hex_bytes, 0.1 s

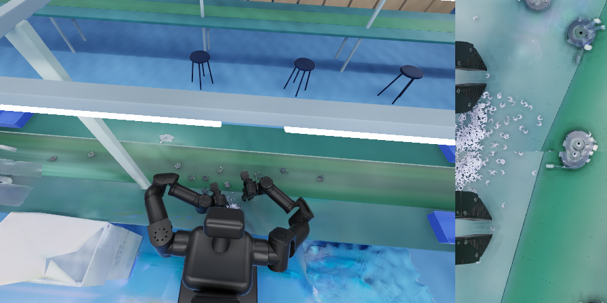R 170 1310 430, -1 100 2, 98 0 22, 19. L -13 1307 367, 0 100 1, 95 -1 31, 18. Camera 1339, 2 85 53, 100 -3 0

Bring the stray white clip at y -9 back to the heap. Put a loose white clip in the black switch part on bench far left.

800800800800800800D5E8077FB7FB800800800D64
